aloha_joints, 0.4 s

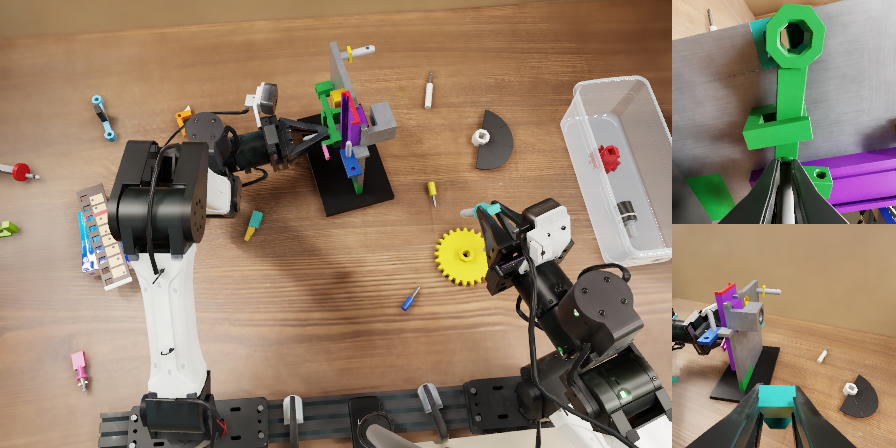R joints 20 9 18 -17 0 -1, 218 -167 239, 93 34 -15, 35 -94 0, 18. L joints -6 137 61 78 73 -81, 435 42 102, 19 -98 2, -20 -2 98, 8. Camera -41 47 891, 37 -2 -93, -8 -100 -1
[-0.102, 2.393, 1.072, 1.364, 1.277, -1.408, 0.08, 0.354, 0.157, 0.310, -0.295, 0.002, -0.010, 0.19]

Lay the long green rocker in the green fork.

[-0.102, 2.394, 1.065, 1.362, 1.274, -1.408, 0.06, 0.354, 0.157, 0.310, -0.295, 0.002, -0.010, 0.00]
